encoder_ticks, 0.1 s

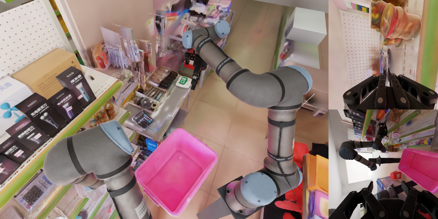R joints -92 -123 -57 -142 128 -66, 518 -288 571, -60 64 -47, 33 -34 -88, 88. L joints -88 -131 -128 53 122 75, 600 331 349, 74 56 -38, -30 -22 -93, 10. Camera 16 107 1186, 56 -26 -79, -42 -91 0
998,644,1397,427,3507,1297,88,1046,558,589,2650,3437,2905,10

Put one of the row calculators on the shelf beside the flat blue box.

998,644,1397,427,3507,1297,87,1050,535,598,2658,3433,2904,23
